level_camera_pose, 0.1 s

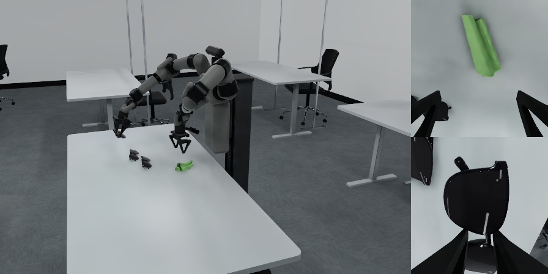R -519 717 2042, -29 95 -12, -85 -31 -42, 29. L -138 724 1801, -2 100 -4, 51 -2 -86, 89. Base. Camera 840, 0 34 94, 100 0 0
R370679761471595488415469458029 L466681700498600496551498414089 B500500500

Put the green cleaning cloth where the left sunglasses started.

R370679761471595488415469458024 L468682700500600498555499417090
